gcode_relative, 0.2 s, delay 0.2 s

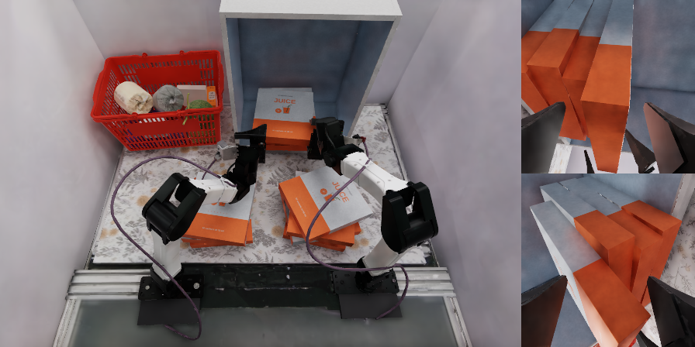R 464 -167 177, 81 -9 -58, -57 6 -82, 84. L 458 8 176, 99 -9 -13, 13 -1 99, 85. Camera -168 29 962, 52 -1 -86, -3 -100 0

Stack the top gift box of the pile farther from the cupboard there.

T1 G91 G1 X0.0 Y0.0 Z0.0 A0.0 B0.0 C0.0 S84.8
T2 G91 G1 X0.0 Y0.0 Z0.0 A0.0 B0.0 C0.0 S85.0
